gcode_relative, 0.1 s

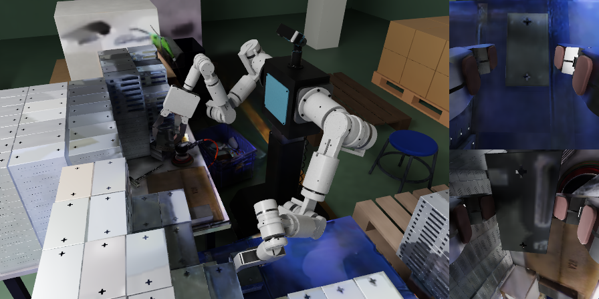R 568 -274 277, 47 0 -88, -86 20 -46, 84. L 412 489 102, -5 -49 -87, -99 10 0, 101. Camera 779 1245 1228, -28 -78 -56, -94 34 0

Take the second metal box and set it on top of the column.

T1 G91 G1 X0.4 Y1.0 Z0.6 A0.0 B-0.4 C0.5 S72.6
T2 G91 G1 X0.0 Y0.0 Z0.0 A0.0 B0.0 C0.0 S101.0
